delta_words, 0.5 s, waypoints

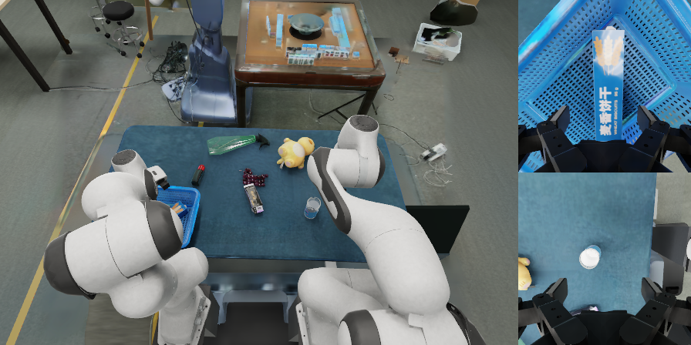R 266 838 511, 0 100 4, -4 4 -100, 85. L -390 1015 516, 0 100 0, 67 0 -74, 78. Camera 1157, 1 83 56, 100 -2 0

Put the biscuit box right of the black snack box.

R right 0 L right 3 down 110 near 6 tipaway 0 open 1
